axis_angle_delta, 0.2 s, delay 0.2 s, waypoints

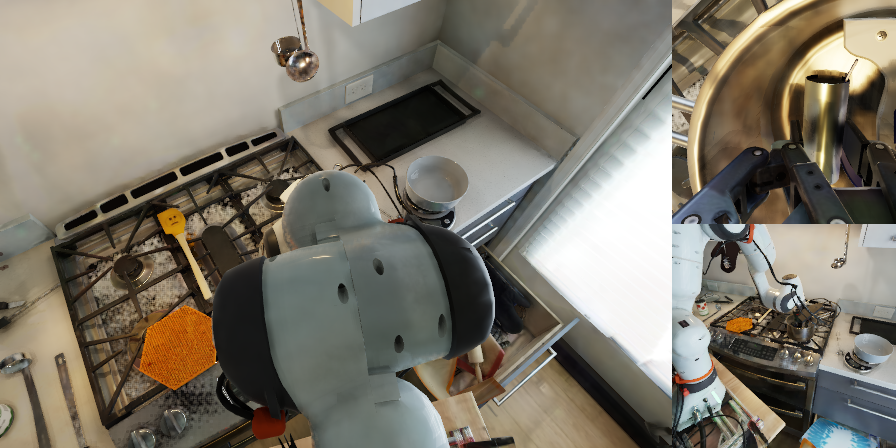R 599 -33 81, 34 -7 -94, -92 20 -34, 35. Camera 99 36 903, 53 -12 -84, -22 -97 0

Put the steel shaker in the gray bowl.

position: 0.5 0.0 -1.5; rotation: -0.22 -0.21 -0.95 0.4; gripper: 3.6
